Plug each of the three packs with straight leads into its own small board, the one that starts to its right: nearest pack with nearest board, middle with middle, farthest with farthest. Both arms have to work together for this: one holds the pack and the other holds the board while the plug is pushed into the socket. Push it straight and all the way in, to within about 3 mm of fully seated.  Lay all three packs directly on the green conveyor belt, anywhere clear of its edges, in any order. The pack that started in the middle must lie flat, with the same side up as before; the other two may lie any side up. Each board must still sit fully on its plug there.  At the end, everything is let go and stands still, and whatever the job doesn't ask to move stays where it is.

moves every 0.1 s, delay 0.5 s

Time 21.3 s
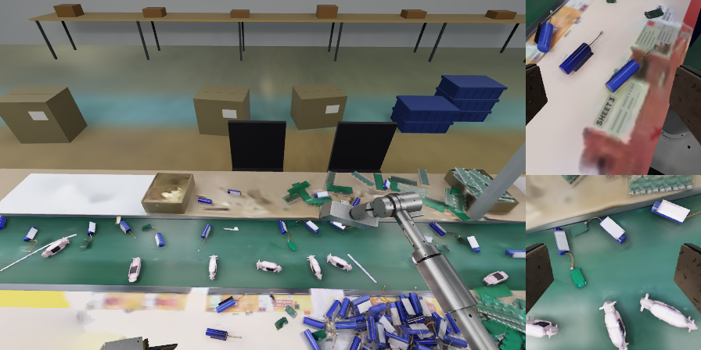C542 R560679389486584552596525485078e603629265 L448694289569564533542501409078e356598197 E500541

R473508441489509497500e495501498
R479507443490509496500e496501498
R484505447492509495500e497501498
R488504450493509495500e497501498
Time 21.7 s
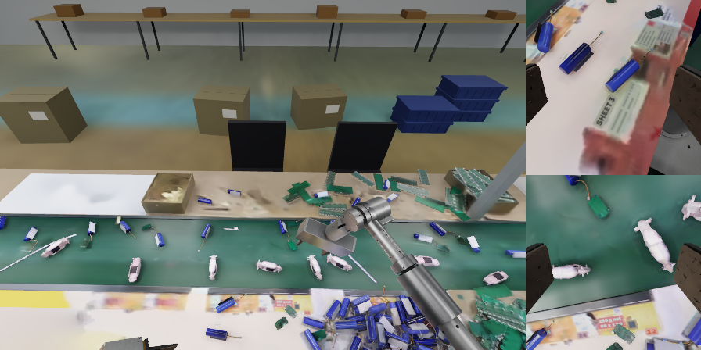C542 R540685365487593534591525468078e600630264 L448694289569564533542501409078e356598197 E500541

R492502455495508495500e498501498
R495501462496507495500e498501499
R498501467497506495500e498501499
R499500475498505496500e499501499
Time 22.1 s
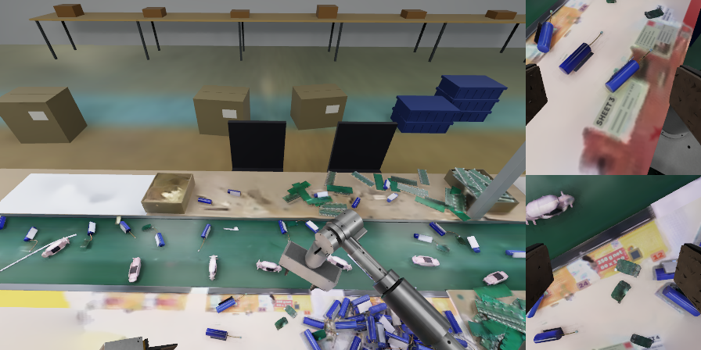C542 R529689339495598520586515451078e599630263 L448694289569564533542501409078e356598197 E500541

R500500482499503497500e499500499
R500500490e499500500
R500500496e500500500
hold
